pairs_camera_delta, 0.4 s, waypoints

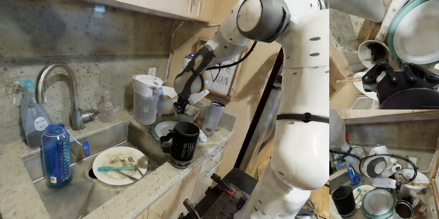R 97 7 1026, -7 72 69, -70 45 -55, 36. Camera 687, 13 -90 -42

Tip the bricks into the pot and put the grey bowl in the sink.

position x=-12 y=+23 z=+31 rotation rx=+0.1 ry=-0.2 rz=-0.3 grip=-1
